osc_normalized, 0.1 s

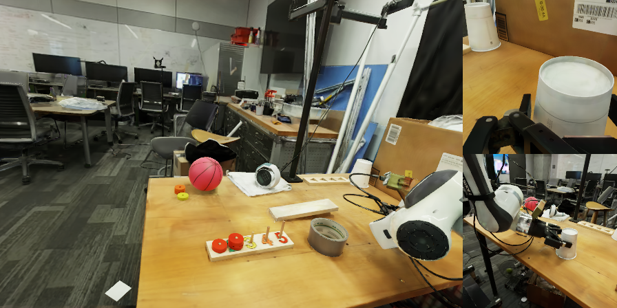R 509 -181 69, 55 -79 -26, -82 -58 1, 75. Camera 106 510 387, 91 -28 -32, -26 -96 11

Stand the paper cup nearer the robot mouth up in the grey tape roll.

[-0.001, 0.000, -0.016, 0.000, 0.000, 0.000, -0.83]
